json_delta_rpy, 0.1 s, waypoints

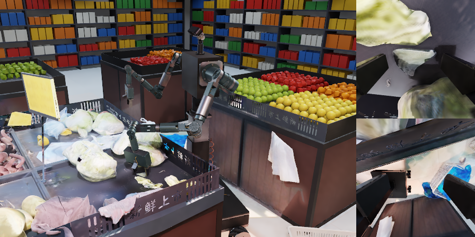R 477 -426 190, 2 -3 -100, 1 -100 3, 80. L 558 391 28, -19 -17 -97, 66 -75 0, 80. Base. Camera 854 1997 950, -29 -89 -34, -95 31 0

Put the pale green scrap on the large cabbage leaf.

{"right": {"position": {"x": 0.4, "y": -0.5, "z": 0.7}, "rotation": {"roll": 0.0, "pitch": 0.1, "yaw": -0.1}}, "left": {"position": {"x": -1.0, "y": -2.6, "z": -7.9}, "rotation": {"roll": -0.6, "pitch": 0.2, "yaw": 0.6}}, "base": {"forward": -0.2, "left": 0.2, "turn_left": 0.0}}
